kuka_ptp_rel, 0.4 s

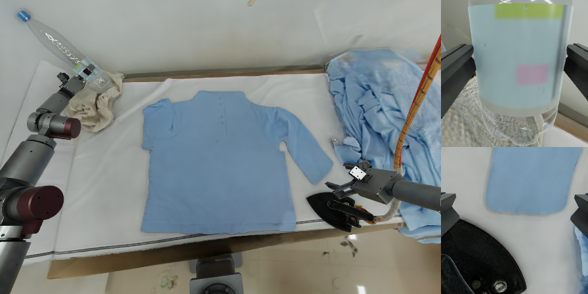R joints 136 -26 -88 -123 84 129 13, 316 -469 137, 30 0 -95, 62 -76 20, 83. L joints 12 78 -106 5 27 8 -51, 858 495 102, 90 -1 -43, 22 -85 48, 70. Camera 268 -8 760, 29 -7 -95, -9 -99 5

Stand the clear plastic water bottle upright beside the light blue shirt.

L: PTP_REL {A1 8.92, A2 2.73, A3 4.07, A4 -24.51, A5 -17.33, A6 15.09, A7 11.53}
L: GRIP(30.1)
